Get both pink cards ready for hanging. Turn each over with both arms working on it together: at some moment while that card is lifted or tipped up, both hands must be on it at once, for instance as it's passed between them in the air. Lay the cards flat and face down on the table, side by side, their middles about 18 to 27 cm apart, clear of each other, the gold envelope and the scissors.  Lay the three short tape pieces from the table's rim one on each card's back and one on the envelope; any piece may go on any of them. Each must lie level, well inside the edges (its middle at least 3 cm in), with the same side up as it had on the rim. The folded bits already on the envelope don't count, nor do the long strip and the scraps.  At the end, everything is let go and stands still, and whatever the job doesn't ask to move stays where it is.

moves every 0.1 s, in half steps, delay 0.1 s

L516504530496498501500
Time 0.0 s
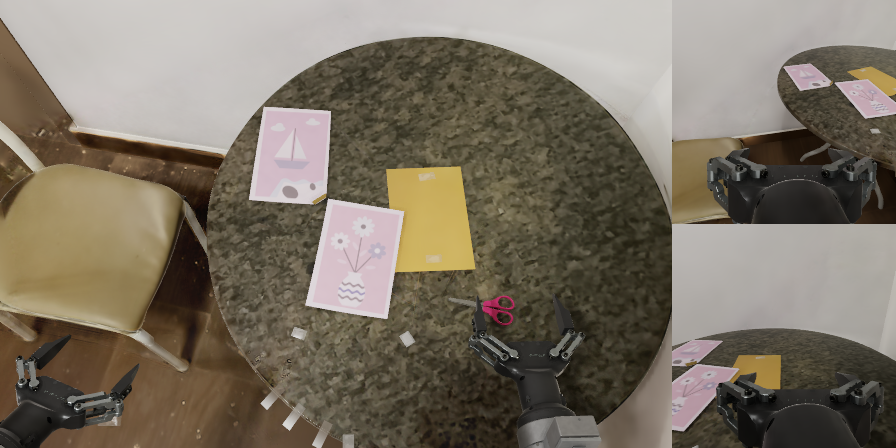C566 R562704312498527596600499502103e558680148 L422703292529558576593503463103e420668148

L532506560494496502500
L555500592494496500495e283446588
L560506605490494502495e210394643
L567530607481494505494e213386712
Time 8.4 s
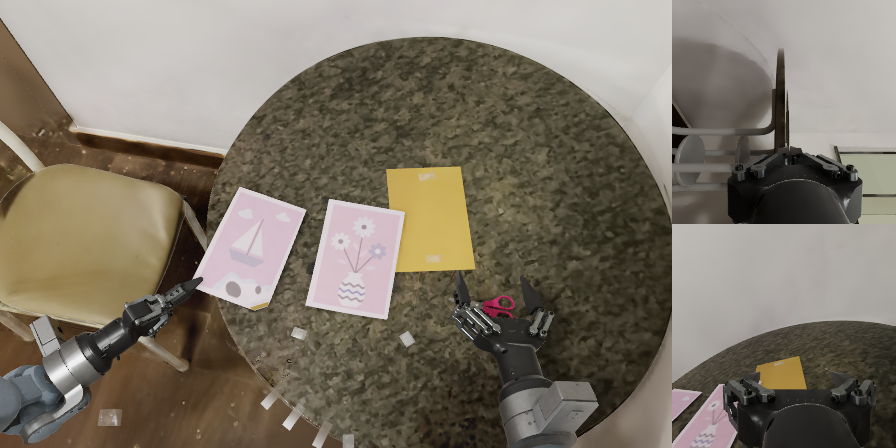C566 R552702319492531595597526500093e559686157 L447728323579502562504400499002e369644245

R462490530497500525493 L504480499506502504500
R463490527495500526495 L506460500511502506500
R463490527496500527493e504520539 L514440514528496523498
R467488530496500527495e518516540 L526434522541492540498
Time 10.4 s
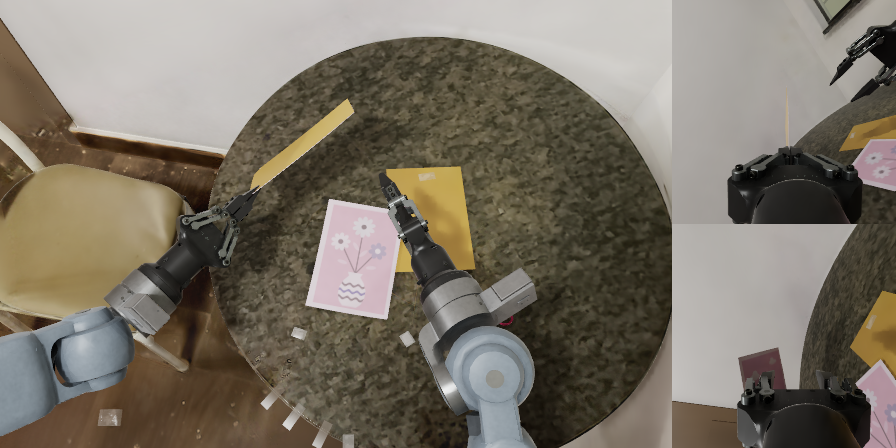C566 R514691347466526591533593486055e553699193 L473690347563502578558565451002e365636243

R466492528496502523492 L540488542542500559498
R463494527495500526494 L550490547539496562498
R469494525494500524494e510500531 L549492539532498554498
R477494524497502520500e529498531 L544492530528500545498e524518534
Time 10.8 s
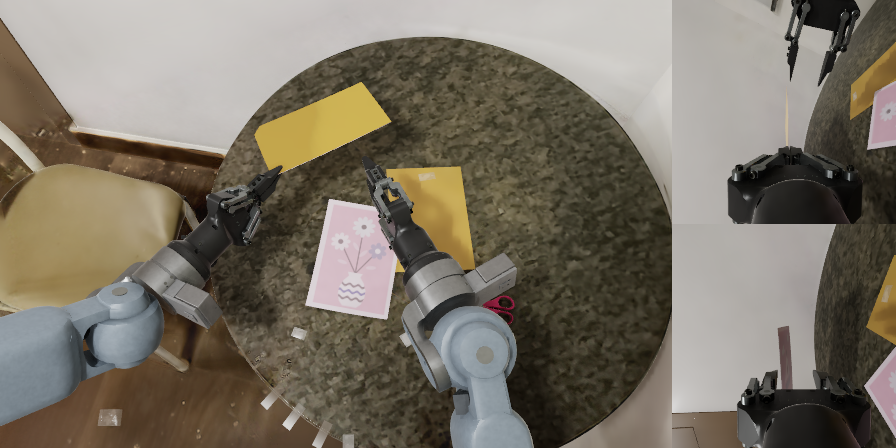C566 R507689352462522590515597482047e553700200 L481689355560507579522594475002e369639250

R488500513499500509500 L522498519516498526498e515516516
R493504503 L505498509504498505498
hold
hold
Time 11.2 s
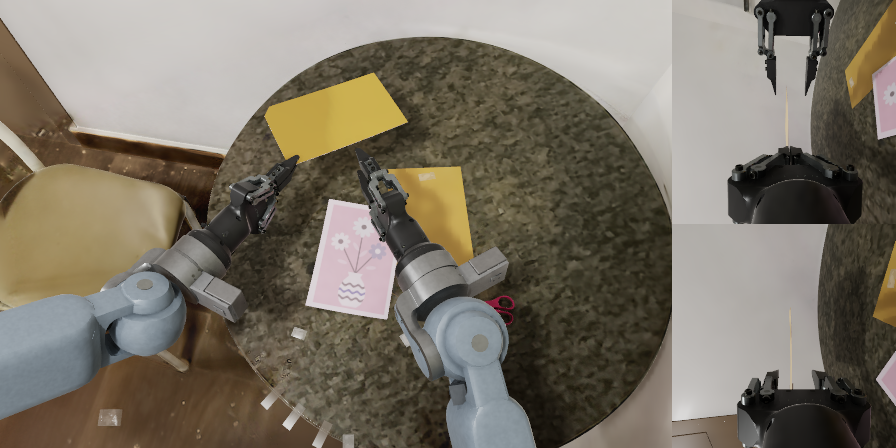C566 R505688354461520590508598481045e557700203 L486688358559509580507598484002e372641254

hold
R490504523500500500486
R479510547500500500486
R473510558500500500477e521494565
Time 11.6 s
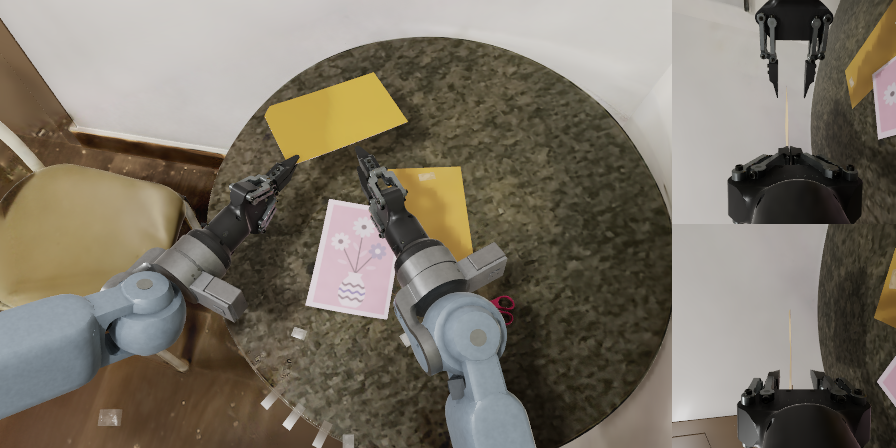C566 R504689357462520590509598481037e557699206 L486688358559509580507598484002e372641254

R473514558500500500484e533490569
R486510536501500497472
R494508511499500498480
R498502501500500500490e530494510
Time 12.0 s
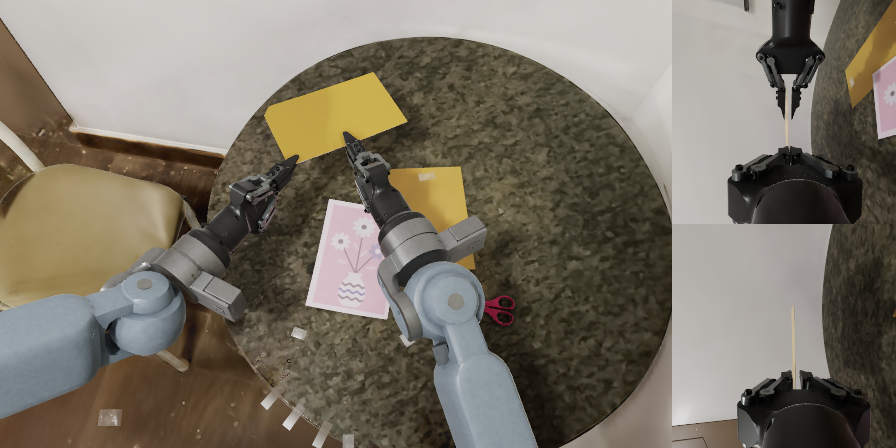C566 R500690366462520590508598482007e560698216 L486688358559509580507598484002e372641254

Re529494508
hold
hold
L502500499500500500522
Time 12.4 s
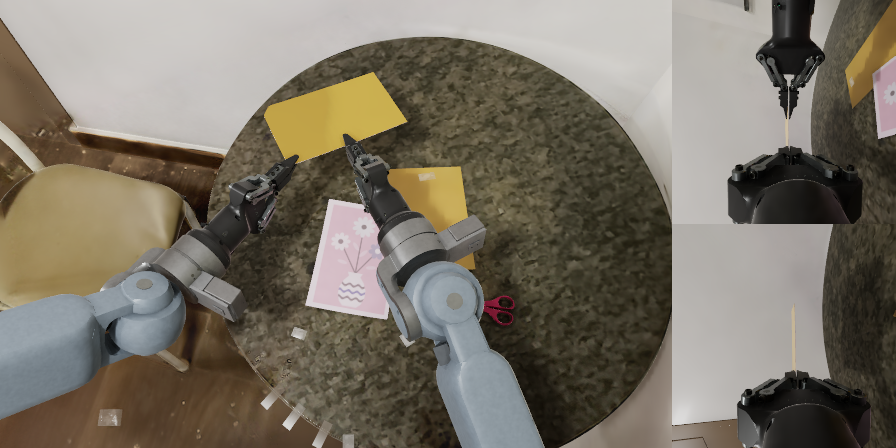C566 R500690366462520590509598482002e563698217 L485688358559509580507598484002e372641253

L501500497500500500522
Re544488515 L475496464500500500530
Re555486519 L452492433500500500517
R524514523499496496499 L455498429489500504511
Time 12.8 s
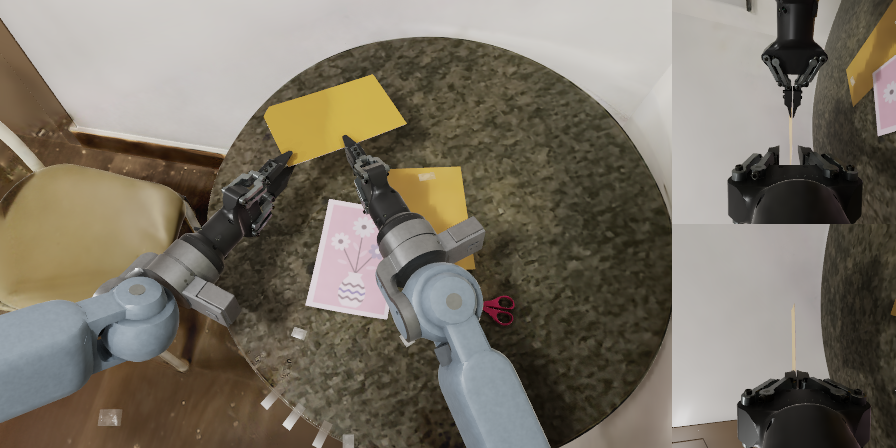C566 R500691366462520590508598481003e566697219 L481687355558508581507599485029e370639250

R542530546496494500499 L476498443479502506500
R576548574495496498499 L493496449473502508500
R586558583494496496499 L504504449469502510500
R592562587492496497499e552462568 L529512454469504508505
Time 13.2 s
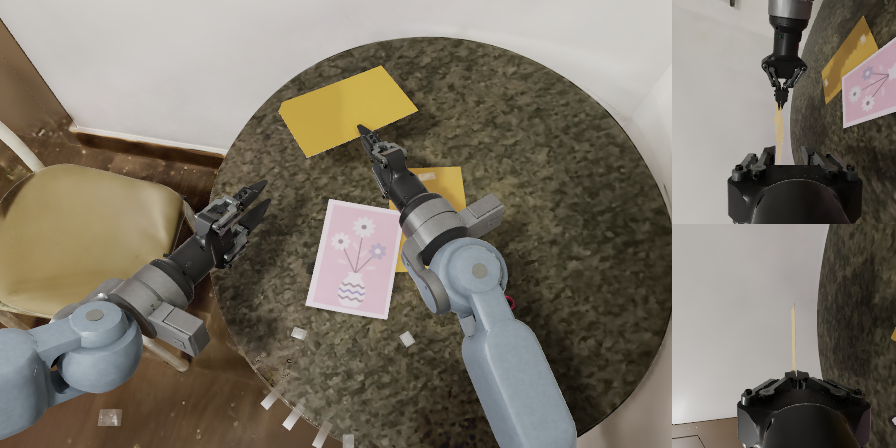C566 R507697375457522587510597480003e572693226 L475690343557525578501595468036e363631242

R594560588492496497499e545458573 L546520465468502510505
R590566583494498496498 L559526471468502510506
R583572575494498496498 L566524472471502507500e527534547
R561572547495502498498 L562530476471502509500e533538552
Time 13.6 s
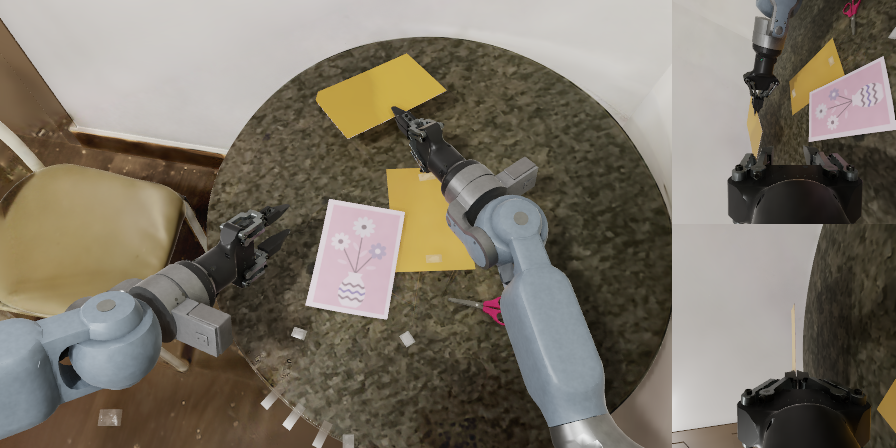C566 R521709391452526584513597477003e577687238 L483696336554548569494584446041e365631246

R540564525 L563536474469502510500
R518550508 L562534476469502510505
R516530507 L559530479471500509505
R518510508493504494514 L557532480469500510506
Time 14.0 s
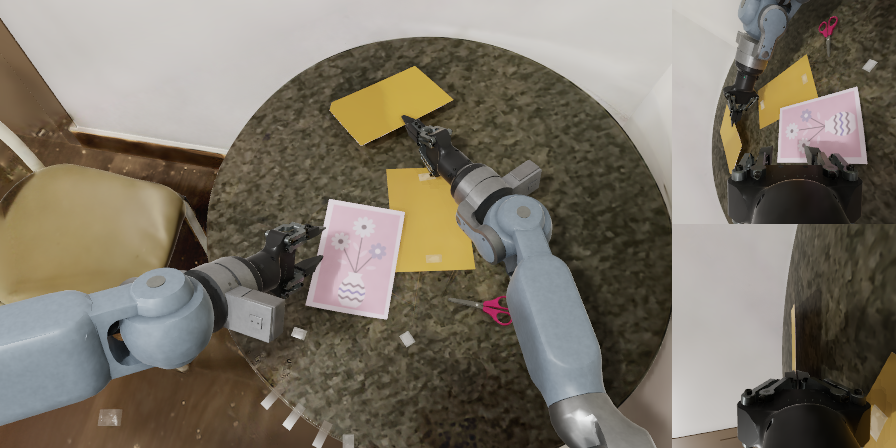C566 R526721394452528583514596475003e576685243 L496704330551566555488569428045e374635259

R516506507486502491510e526480518 L559534479468502510500
R516498507483502489518e528476521 L551534487471500513500
R521494511484504487512 L543530494474500516500e594394599
R521494509485504489519 L538530492473502515500
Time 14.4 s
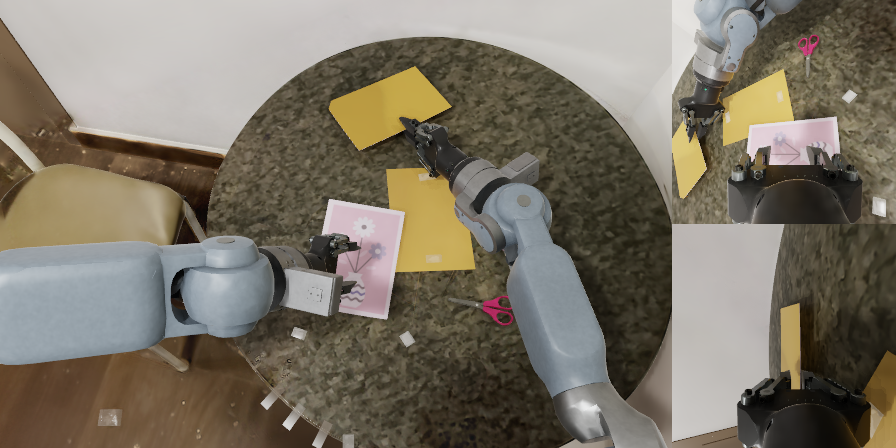C566 R526724394454540579519592465018e577683246 L508712323546581536484548414049e389623279

R518496508483504489513 L538526492475502512500
R524494491491504493508 L538526492474498510506e576468546
R531488475 L539526491472500511506
R543488462 L538524494472500511507
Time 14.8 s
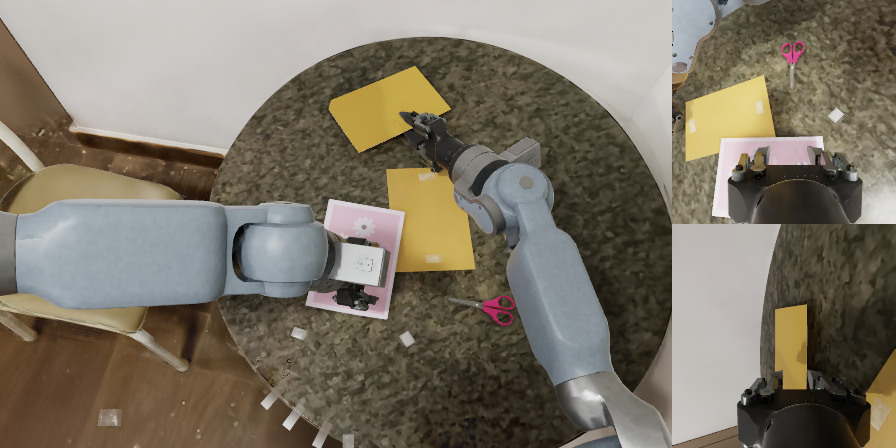C566 R526724392456549575525587457033e579682248 L517718319540590518480527406052e405615290

R546476463 L536526494472500511500
R535438474 L534524493474500510500e586468529
R528416478 L529520497478498509500e584462523
R521436494 L511510511492498507500
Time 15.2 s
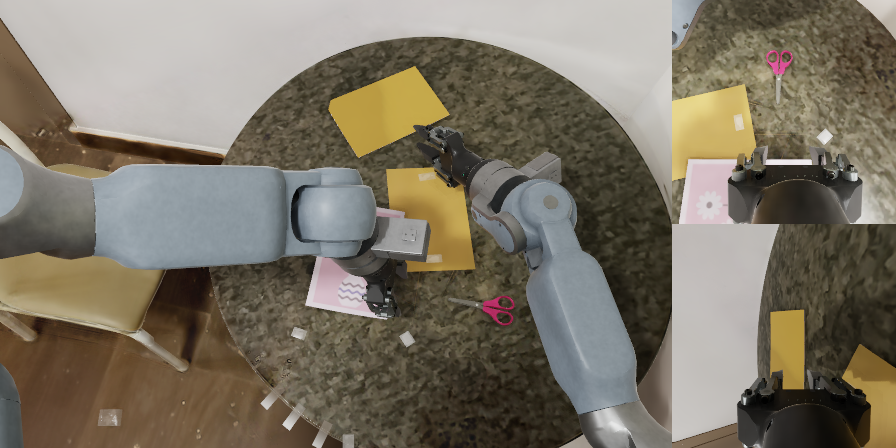C566 R532718384457551575525586456033e584683241 L525723315534594497479505402057e420612296

R513472501 L500504511
R511498502 L496502501
R513500501
R511498502
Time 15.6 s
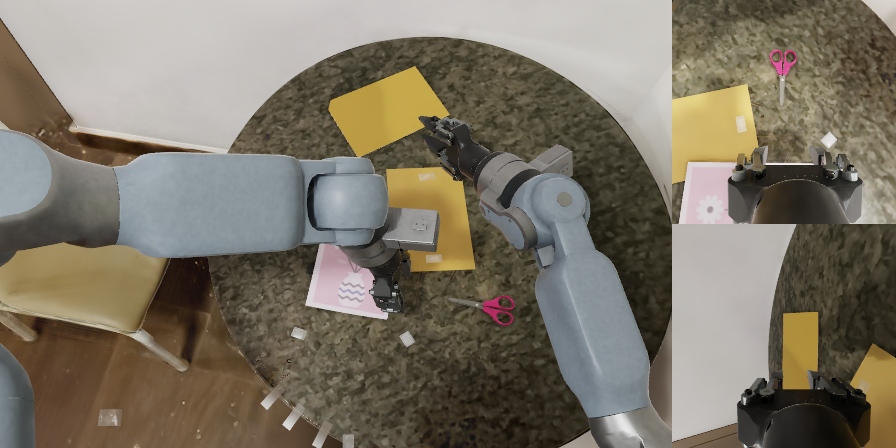C566 R532712384457549575525587457033e586683240 L526724316532595496479503402057e425609298

R512498504
R508496503
R505496502
hold
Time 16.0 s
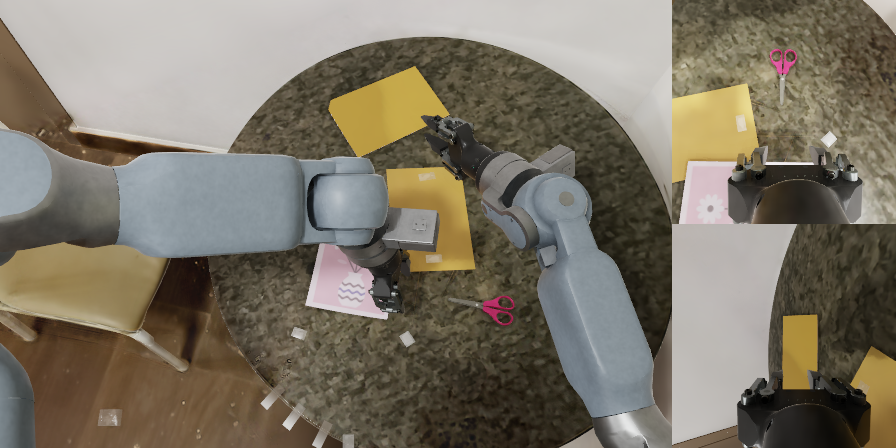C566 R534712384458550576524587457033e587682240 L525724316532595496479503402057e425609298

hold
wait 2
L498518501
L497534499
L497534499e519494504
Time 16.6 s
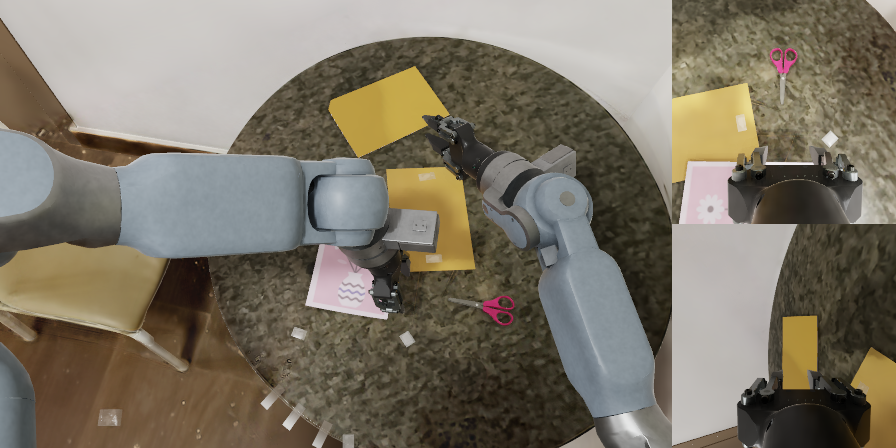C566 R534712384458550576524587457033e587682240 L525725316531595496479503402057e426609298

L499524498e523480504
L482506509
L463504510
L445504513
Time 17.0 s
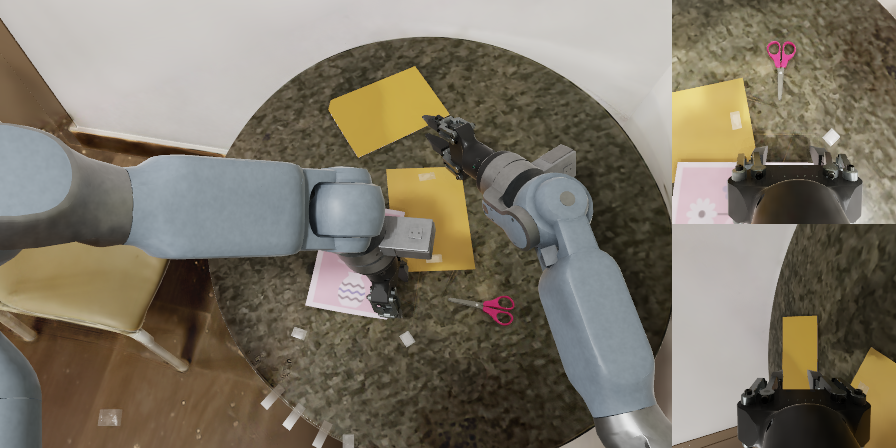C566 R534712384458550576524587457033e587682240 L524729316532595496479503402058e427607298

L438504511e473468491
L464504535e504474499
L494504562
L511504588
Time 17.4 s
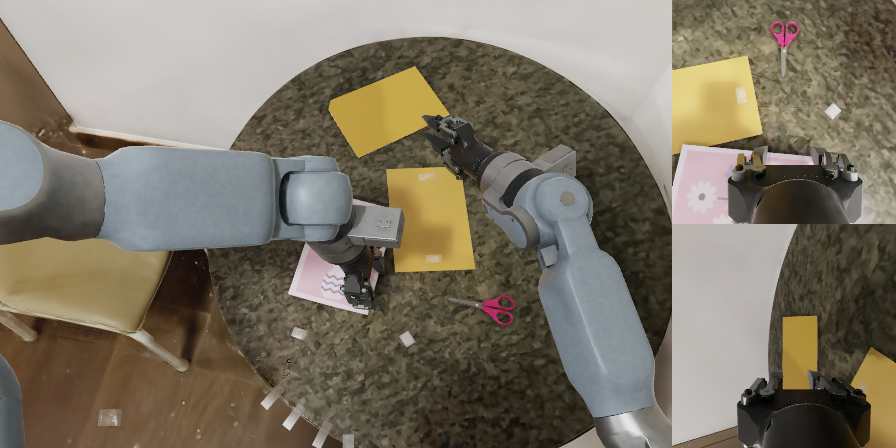C566 R534712384458550576524587457033e587682240 L516729320532595495479502402058e425604297

L509504595
L475504568
L444504537
L415504518
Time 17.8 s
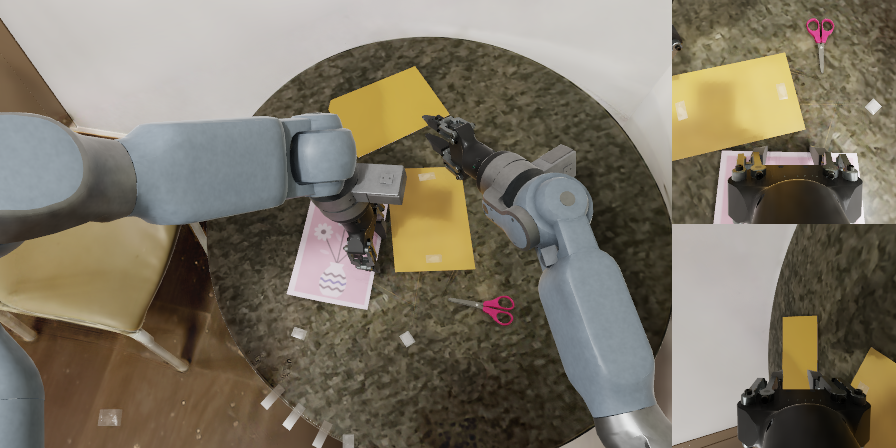C566 R534712384458550576524587457033e587682240 L515729335532595496479503402058e429605298

L401504517
L397504516e428504481
L397504516e429510478
L404504514
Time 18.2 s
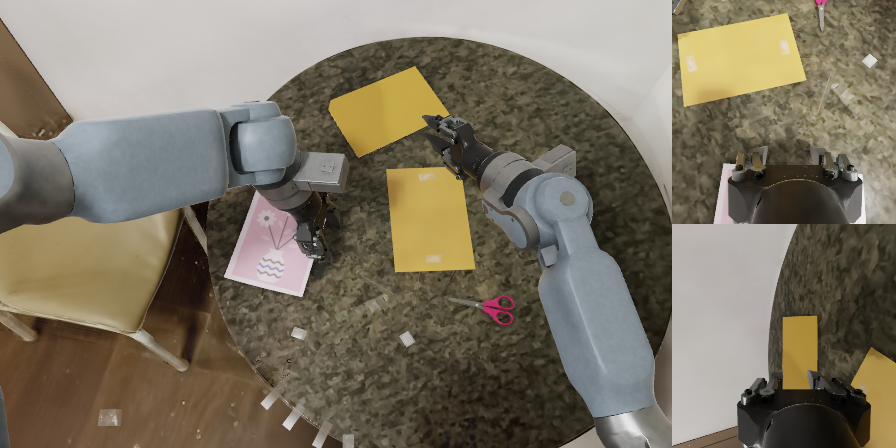C566 R534712384458550576524587457033e587682240 L496729339531595497479503402058e417603295

L406504513
L417506513
L434506513
L467484504e473500487
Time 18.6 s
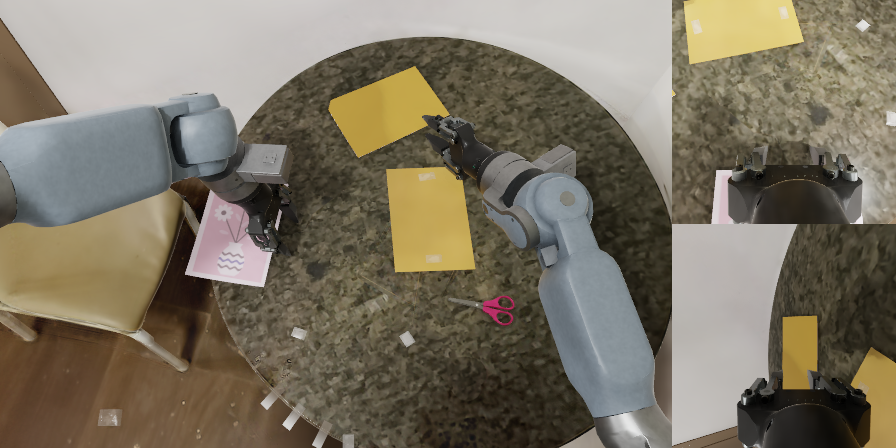C566 R534712384458550576524587457033e587682240 L480729341532595496479503402058e407603291

L487464499e475492486
L496460491498476488500
L487468488498452477500
L467480481496442474500
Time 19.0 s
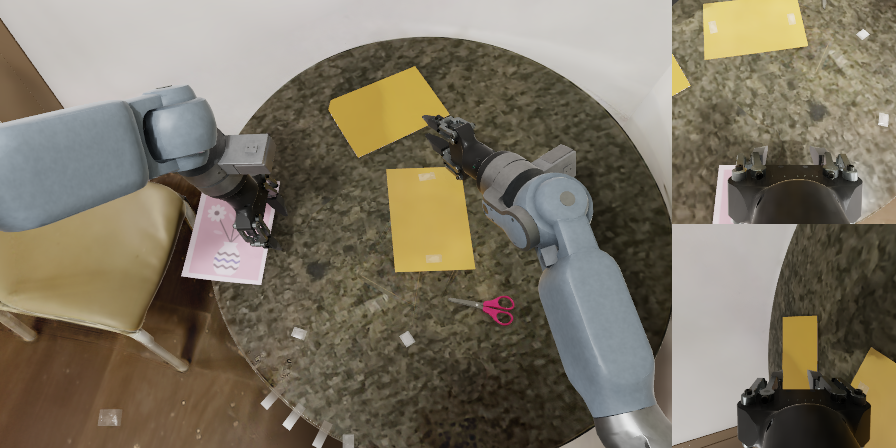C566 R534712384458550576524587457033e587682240 L476723342536593500492503400058e398603285

L474480472495444472500
L474482472494442472494
L474482472494442472494
L474482472496444474494e424540403
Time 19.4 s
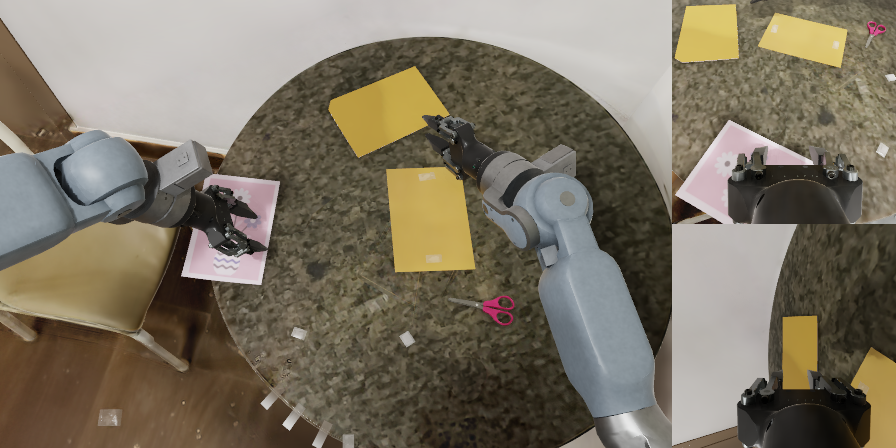C566 R534712384458550576524587457033e587682240 L469719339550585517536498407055e378608269

L472482472496442474500e434538401
L473484470495442472500
L476486471495444472500
L474490472495442472500
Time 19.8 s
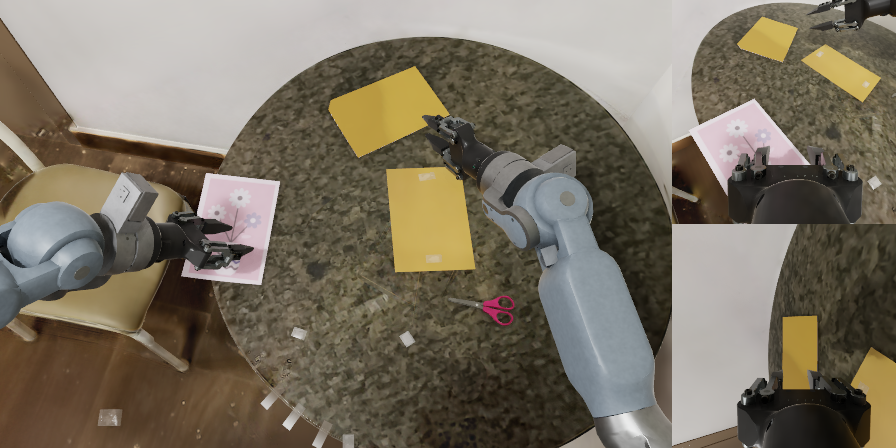C566 R534712384458550576524587457033e587682240 L462715335553575539571485431051e365614250

L473490474495442472500
L466496468491452465495
L462498468490462459495
L444510466489470450494
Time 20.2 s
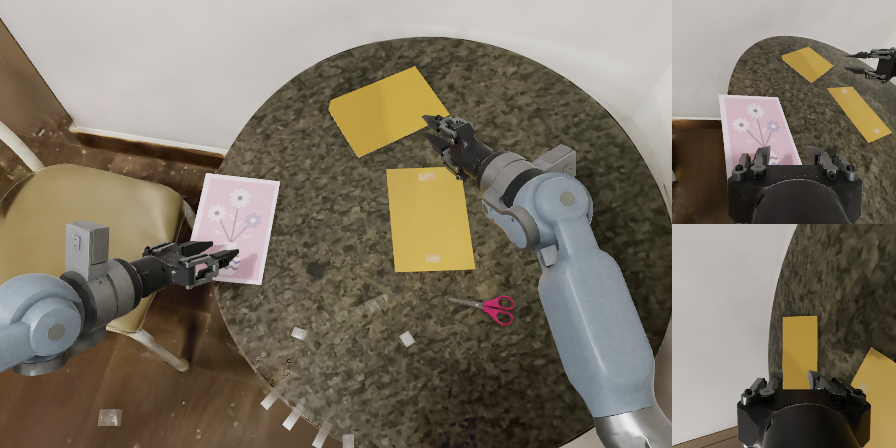C566 R534712384458550576524587457033e587682240 L456713330553564556585463462049e360616236

L440518461488480442500
L422532464486480441500
L419538467486480441500
L423546468486480443495
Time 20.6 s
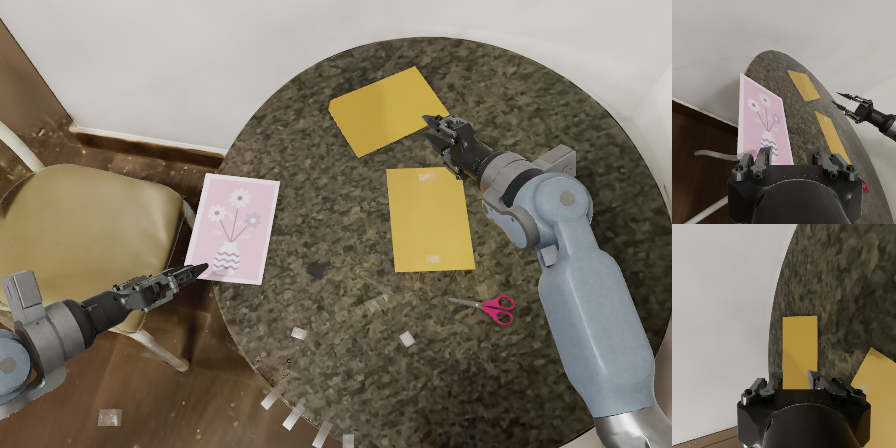C566 R534712384458550576524587457033e587682240 L447714322568542560564426479045e358617228

L430550469487482445495
L452554480486482443500e520572552
L468560489486482443500e531598552
L486554497489484450500
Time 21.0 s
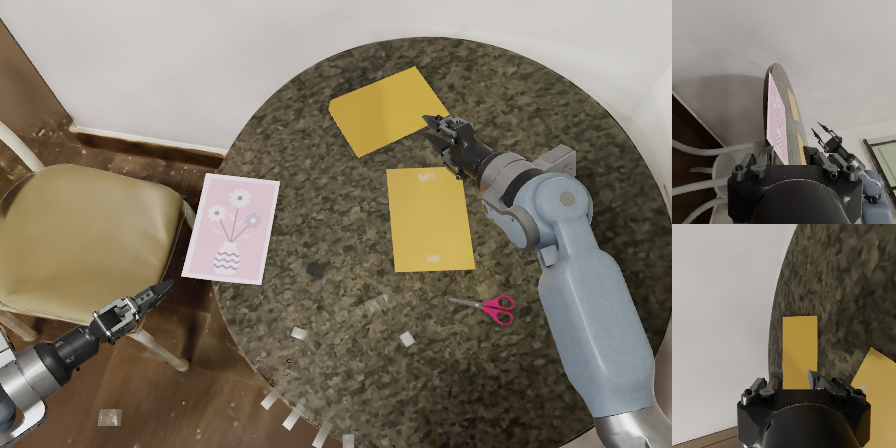C566 R534712384458550576524587457033e587682240 L437721318573515567526404493040e361626237

L494550500490488459500
L495528504496494478500
L496516500e503518492
L490502502e494502485
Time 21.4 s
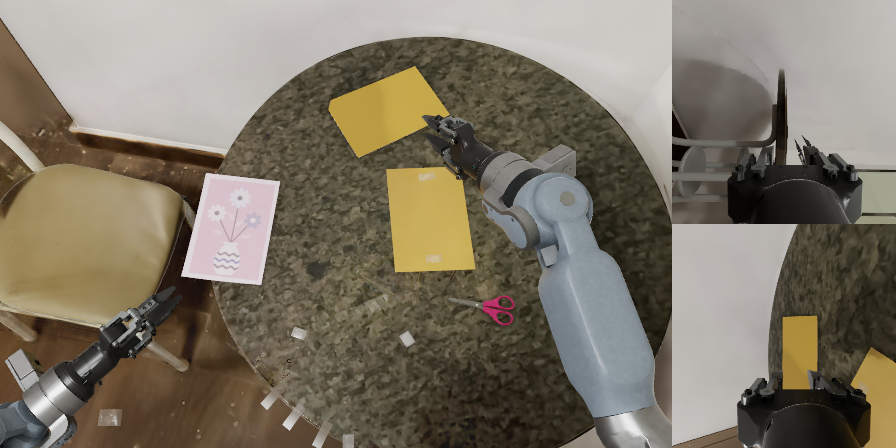C566 R534712384458550576524587457033e587682240 L437728318571501571502400499040e367641244

L494502500
L494502500
L496500500
hold
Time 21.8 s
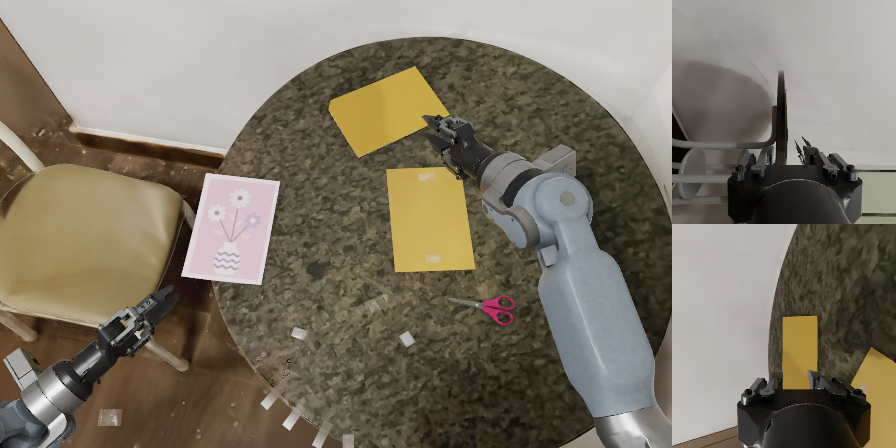C566 R534712384458550576524587457033e587682240 L437728318570501571503400499040e367642243

hold
hold
hold
R494496496503502501500 L512500519500496500487
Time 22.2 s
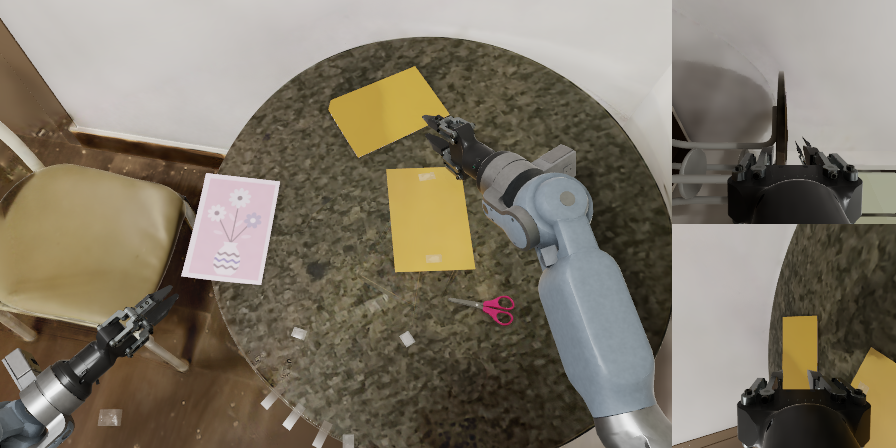C566 R534712384458550576524587457033e587682239 L436728318570501571503400499040e367642243

R486490491503504501500 L524500540500492500487
R477488485505506502500 L537498550500490500479
R470484484505508502500 L539496551502490499486e507524495
R467484481505508502500 L525494531501496497475e502520484
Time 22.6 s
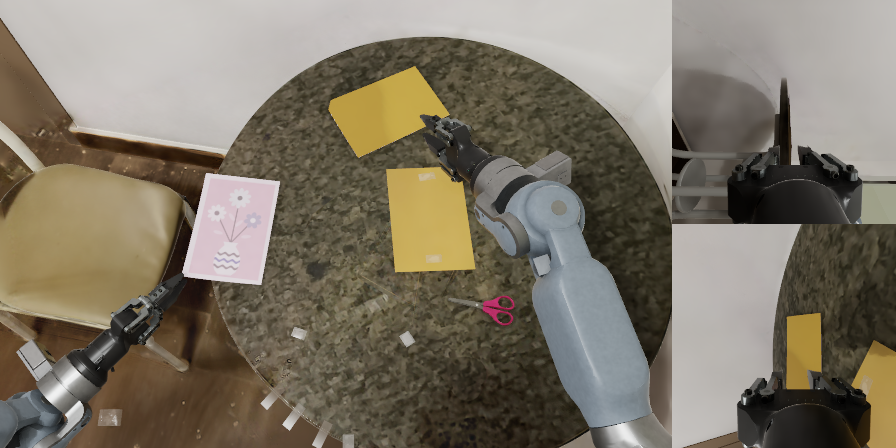C566 R532710383461547579522588458033e587683237 L440729326566502575504400499021e368643244

R466480483505506502500 L509498507499500498481
R465482481506506504500 L499502498500500500491
R467484483506506504500
R467484481505506502500 L500478500504500505500
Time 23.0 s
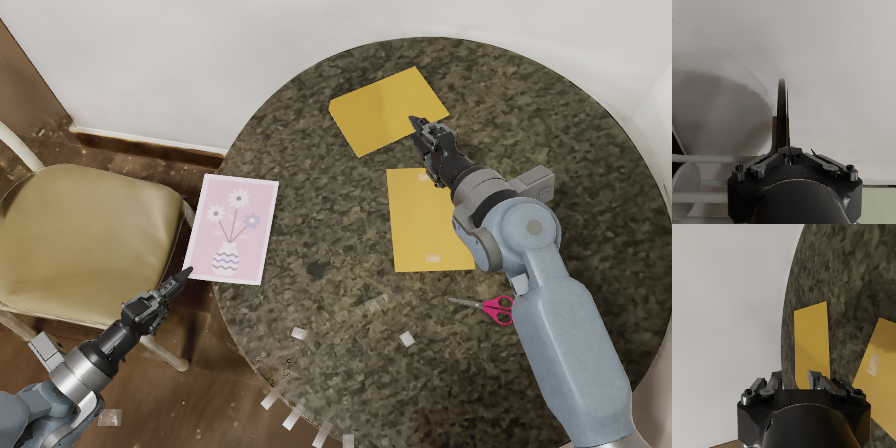C566 R527706380465543583518590460033e584687233 L443728328565501576503400499002e368645242

R467482483505508502500 L501458502508500510500e480476471
R467482481505508502505 L513438512523498527498e477468468
R466486479505506502505 L526434518536498544498
R468484478506506504500 L538430520543500550498
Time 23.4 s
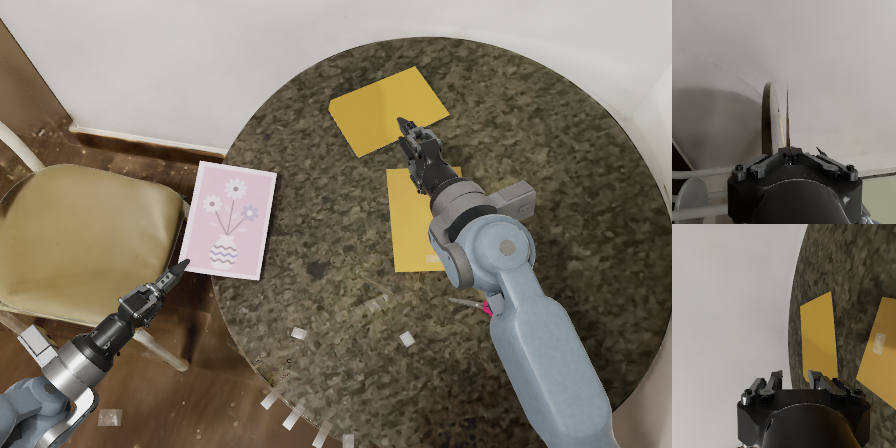C566 R521703377470540587514592463035e580689230 L443721330564503577520403488002e365640238

R469484480506508504500 L536426527547498555498
R470484479505508502500 L538430526547498555498
R468484478505506502500 L539432523545500555498
R470484477505504502500 L537438524545500555498e494486490
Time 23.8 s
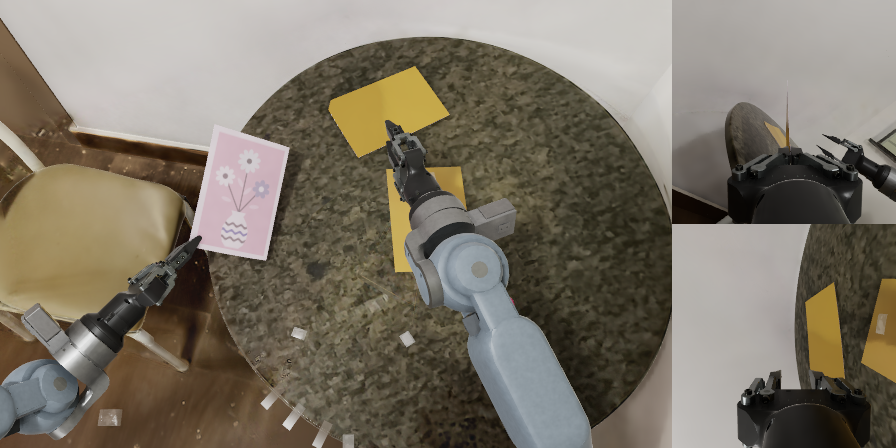C566 R516699373474535590511594466037e577692227 L450708335562504578557429459002e363634237

R469486476505502502500e504502488 L536440527547498555498e496494491
R473486474505500502500e511498489 L534452526546498553498
R475486475505498502500 L534456521544500554498
R478486476505498502500 L534462526545502555498
